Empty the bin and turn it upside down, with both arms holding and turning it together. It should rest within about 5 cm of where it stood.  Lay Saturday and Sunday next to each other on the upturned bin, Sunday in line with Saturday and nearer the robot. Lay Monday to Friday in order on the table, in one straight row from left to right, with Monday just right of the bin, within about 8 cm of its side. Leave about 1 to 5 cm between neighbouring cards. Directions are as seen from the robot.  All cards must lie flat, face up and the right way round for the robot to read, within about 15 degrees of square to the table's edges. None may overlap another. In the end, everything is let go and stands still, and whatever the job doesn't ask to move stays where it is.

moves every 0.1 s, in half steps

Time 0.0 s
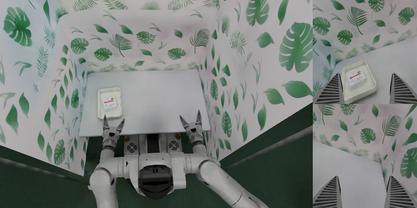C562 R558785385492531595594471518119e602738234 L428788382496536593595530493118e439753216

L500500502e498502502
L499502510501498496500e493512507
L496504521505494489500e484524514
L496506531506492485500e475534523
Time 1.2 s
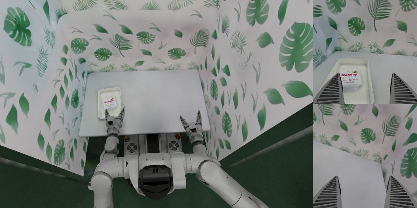C562 R558785385492531595594471518119e602738234 L424804406489537592599494514118e418776242

L484556566487492490500e438536598
L480552563483492492500e440528604
L475544561483492496500e442518604
L467536556484492502500e444508600
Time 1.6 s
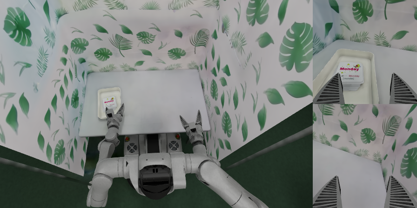C562 R558785385492531595594471518119e602738234 L421814416487547587597490520118e408781259

L462530549482494504500e447500595
L457520544483494506500e452492588
L452510538485494508500e457488580
L454502532487494508500e462484569
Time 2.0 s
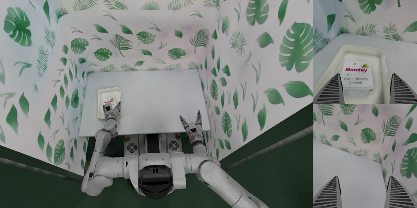C562 R558785385492531595594471518119e602738234 L412820424481558579596496527118e398780277

L457496525489496507500e469482558
L462492521491496507500e475484545
L469494514493496507500e482486534
L481494508e488490520
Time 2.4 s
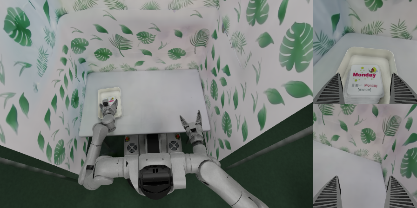C562 R558785385492531595594471518119e602738234 L406820427476562575596501529118e393777286

L492498503e495496507
hold
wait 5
L494520515490500497500
L489540528479500495500
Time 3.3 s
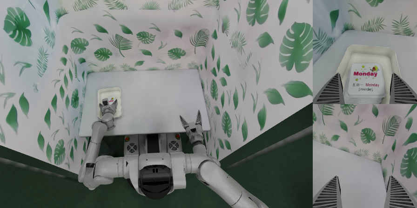C562 R558785385492531595594471518119e602738234 L404823428477567571596502529118e393777290

L487540538477500493500
L492536537479500493500e518502580
L495526525490500497500e514502547
L503518512
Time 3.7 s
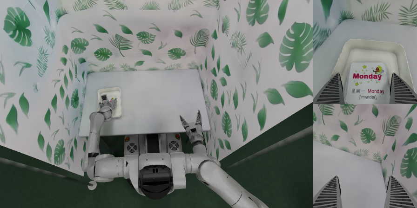C562 R558785385492531595594471518119e602738234 L402830433479575563596502529118e395777302

L504518503
L502516500
L504510500500500500482
L504506500500500500482
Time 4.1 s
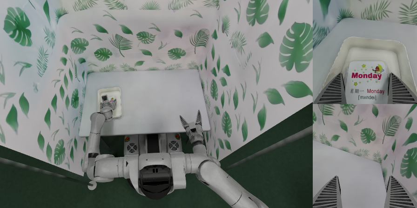C562 R558785385492531595594471518119e602738234 L402832434479575563596502529103e395777302

L502504500500500498478
L502502500500500498488
L504502500500500500492
L502500500500500500493
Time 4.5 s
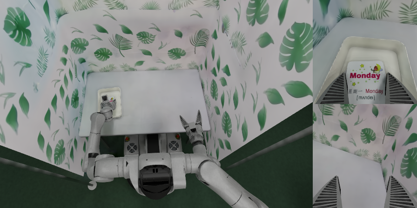C562 R558785385492531595594471518119e602738234 L402832434479575563596502529094e395777302

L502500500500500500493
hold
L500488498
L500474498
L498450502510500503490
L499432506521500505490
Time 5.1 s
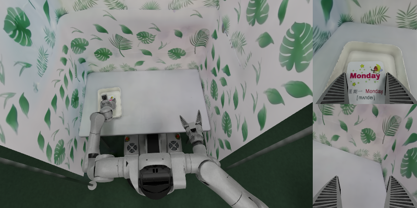C562 R558785385492531595594471518119e602738234 L403826434479572566596502529087e395777301

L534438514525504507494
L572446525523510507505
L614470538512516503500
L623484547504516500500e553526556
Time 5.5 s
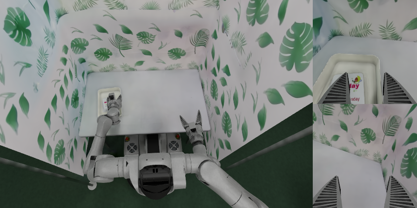C562 R558785385492531595594471518119e602738234 L419818439482563576598502522084e397779300

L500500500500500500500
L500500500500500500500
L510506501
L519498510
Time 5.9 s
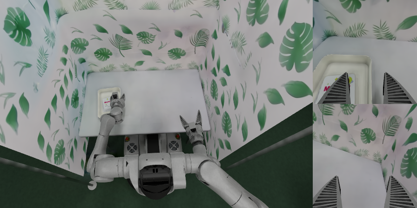C562 R558785385492531595594471518119e602738234 L423818440483563576598502520084e401781302

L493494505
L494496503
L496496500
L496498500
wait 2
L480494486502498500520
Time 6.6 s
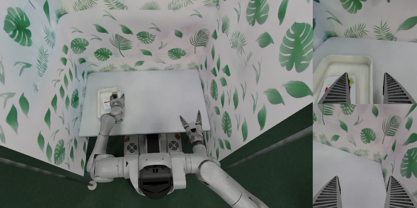C562 R558785385492531595594471518119e602738234 L421818440482563576598502521089e401781301

L462490472502494500520
L439500449500490500514
L423506433500488498505e496506422
L438522441498492498500e503508429
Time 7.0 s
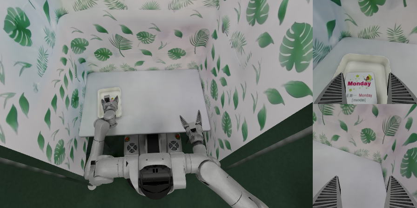C562 R558785385492531595594471518119e602738234 L407816431476561575596502528105e399781292

L471538457498496498500
L491526479
L497510492
hold
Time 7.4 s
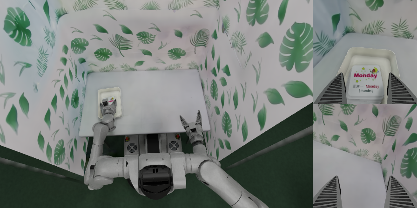C562 R558785385492531595594471518119e602738234 L405820427476562574596502529105e399782287

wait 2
L496520513490500497508
L489538528479500495508
L486538536477500493509
L487532538479500493506
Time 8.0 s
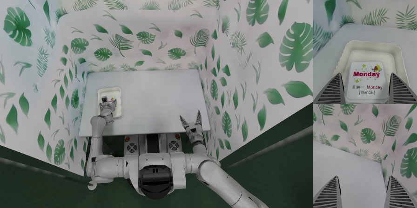C562 R558785385492531595594471518119e602738234 L403828431479573565596502529114e400782297

L493524525487500496500
L499516512
L504516501
L504516500e485492494
